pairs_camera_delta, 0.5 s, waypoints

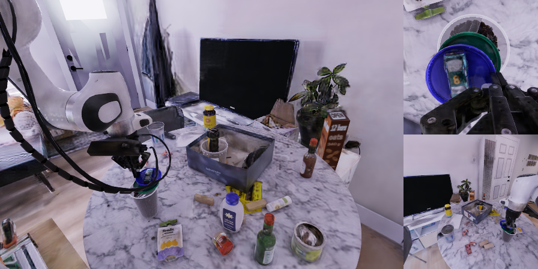R -225 135 679, 7 87 49, -99 1 13, 3. Camera 593, -6 -87 -49

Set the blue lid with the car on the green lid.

position x=-2 y=+9 z=+10 rotation rx=+0.0 ry=+0.9 rz=+1.3 grip=-1
